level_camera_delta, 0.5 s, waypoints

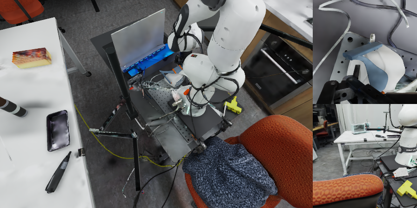R 199 804 670, 11 97 -21, 82 -20 -53, 88. Camera 847, 0 89 45, 100 0 0

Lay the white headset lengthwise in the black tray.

R499519499500501500501
